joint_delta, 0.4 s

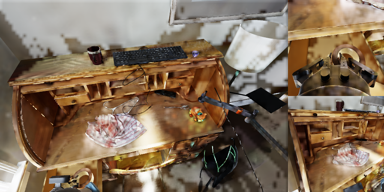R joints -142 -47 123 -192 -116 41, 439 370 118, 58 -10 -81, -17 -99 1, 24. Camera 177 -14 1054, 66 -14 -74, -22 -98 -1

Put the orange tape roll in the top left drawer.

R492538480478504492476
